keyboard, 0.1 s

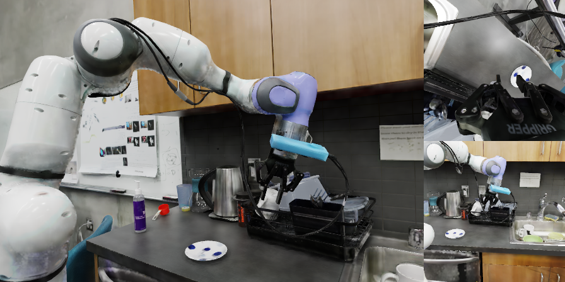R 155 180 703, -29 95 7, -96 -30 1, 40. Camera 387, 0 2 100, 100 5 0

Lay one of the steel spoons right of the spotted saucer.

> d9 r9 s3 k1 q3 l2 x1
